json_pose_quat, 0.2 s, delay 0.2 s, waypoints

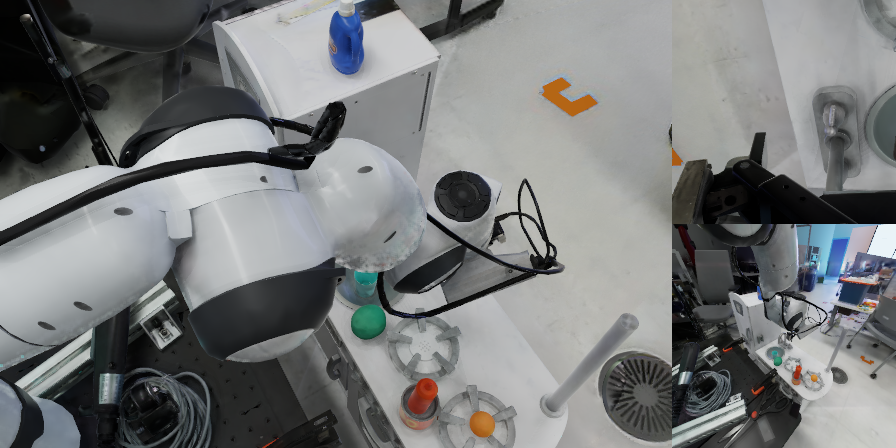R 699 74 171, 27 19 -94, -96 13 -25, 87. Camera 272 -329 1133, 23 48 -84, 90 -43 0
{"arm": {"position": [0.699, 0.074, 0.171], "rotation": [0.168, -0.657, 0.734, -0.020], "gripper": 0.087}}

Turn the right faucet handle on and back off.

{"arm": {"position": [0.701, 0.075, 0.169], "rotation": [0.171, -0.653, 0.737, -0.023], "gripper": 0.086}}
